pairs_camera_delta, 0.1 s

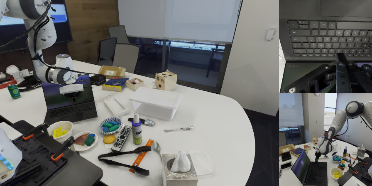R -461 47 1124, -8 76 65, -94 17 -31, 1. Camera 655, -3 -88 -47

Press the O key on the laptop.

position x=+3 y=-4 z=+7 rotation rx=+1.0 ry=-0.5 rz=-1.2 grip=-1
